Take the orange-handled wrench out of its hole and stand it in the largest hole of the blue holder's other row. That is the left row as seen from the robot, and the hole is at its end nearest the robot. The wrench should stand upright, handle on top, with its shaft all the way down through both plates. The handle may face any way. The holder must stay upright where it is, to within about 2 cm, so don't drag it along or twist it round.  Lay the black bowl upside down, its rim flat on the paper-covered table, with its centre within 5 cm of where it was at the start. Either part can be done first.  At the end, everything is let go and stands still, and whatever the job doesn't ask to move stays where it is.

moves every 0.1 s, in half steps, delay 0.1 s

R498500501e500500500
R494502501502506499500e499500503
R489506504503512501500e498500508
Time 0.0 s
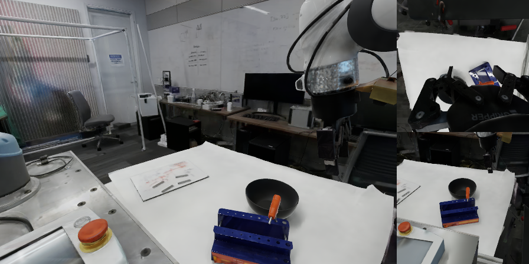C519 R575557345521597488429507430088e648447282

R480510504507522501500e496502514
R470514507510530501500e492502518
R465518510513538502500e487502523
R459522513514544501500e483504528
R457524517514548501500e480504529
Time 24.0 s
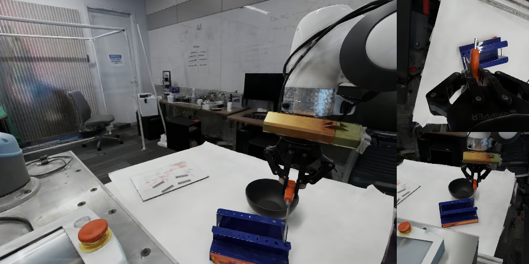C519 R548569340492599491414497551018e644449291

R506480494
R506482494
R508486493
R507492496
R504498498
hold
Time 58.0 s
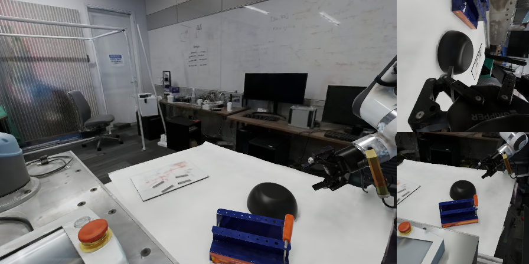C519 R585592390414550505450413503089e638460320

hold
hold
hold
hold
hold
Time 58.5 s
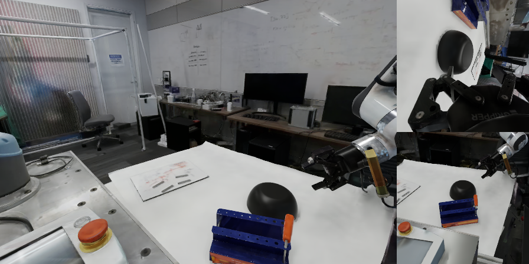C519 R585592390414550505450413503089e638460320

hold
hold
hold
hold
hold
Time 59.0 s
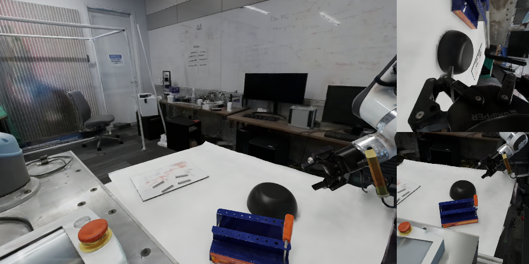C519 R585592390414550505450413503089e638460320

done
